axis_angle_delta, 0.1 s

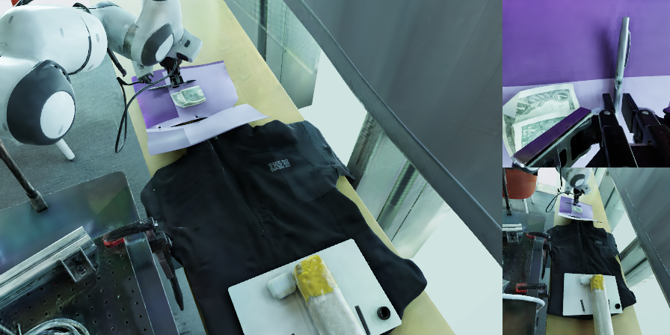R 521 630 35, 2 23 -97, -2 97 23, 16. Camera 388 -301 862, 22 55 -81, 93 -37 0

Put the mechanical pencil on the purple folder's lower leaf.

position: 0.0 -0.3 3.8; rotation: 1.00 0.00 -0.06 0.5; gripper: 2.2
